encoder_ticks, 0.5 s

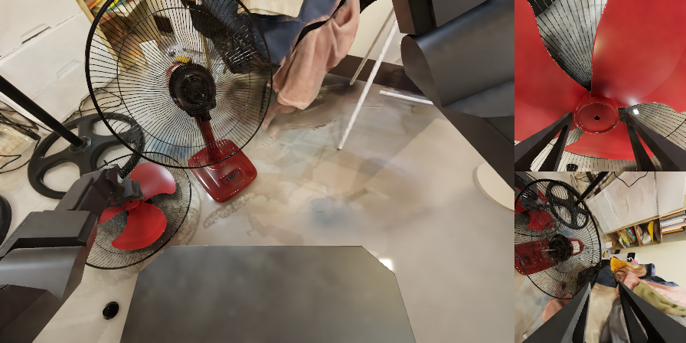R joints -80 4 36 -74 -32 68 62, 653 82 704, 50 65 -57, 61 21 77, 40. L joints 21 -29 -3 37 30 -3 -61, 488 494 70, 3 2 -100, 36 -93 -1, 79. Torso joints 326. Base. Camera 219 23 756, 50 0 -87, 0 -100 0
1139,2095,2463,1206,1682,2821,2752,40,2283,1715,2015,2466,2392,2018,1359,79,326,0,0,2048

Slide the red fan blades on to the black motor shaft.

1139,2095,2463,1206,1682,2821,2752,40,2287,1715,2014,2455,2390,2014,1363,23,326,0,0,2048
